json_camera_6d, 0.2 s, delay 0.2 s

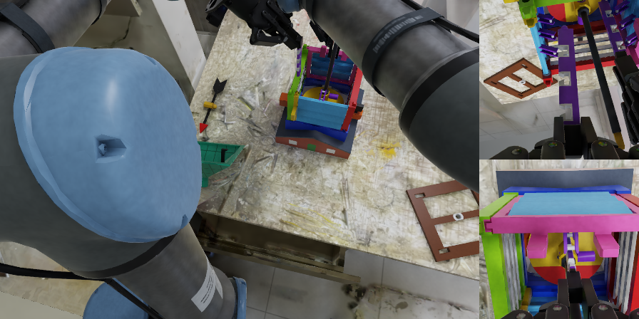R 227 -261 756, 9 51 86, 94 24 -24, 11. L 112 -250 657, 76 45 47, 39 -89 22, 14. Camera 885, -13 -40 -91
{"right": {"position": [0.227, -0.261, 0.756], "rotation": [0.325, -0.826, 0.460, 0.942, 0.239, -0.237], "gripper": 0.011}, "left": {"position": [0.112, -0.250, 0.657], "rotation": [-0.522, -0.016, 0.853, 0.391, -0.893, 0.223], "gripper": 0.014}}

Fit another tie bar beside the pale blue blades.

{"right": {"position": [0.227, -0.260, 0.757], "rotation": [0.326, -0.827, 0.459, 0.941, 0.239, -0.237], "gripper": 0.000}, "left": {"position": [0.111, -0.255, 0.660], "rotation": [-0.547, 0.031, 0.837, 0.360, -0.893, 0.269], "gripper": 0.000}}
